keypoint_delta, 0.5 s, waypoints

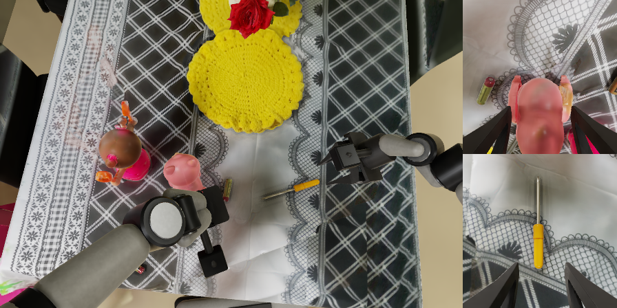R 244 733 180, -61 77 -19, -29 1 96, 42. L -30 720 93, -5 99 11, -94 0 -34, 55. Base. Camera 804, 5 96 28, 100 -5 0

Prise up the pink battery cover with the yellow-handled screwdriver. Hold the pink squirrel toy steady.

R500501499498499506502499498 L511500492489497524499495526 B500500500
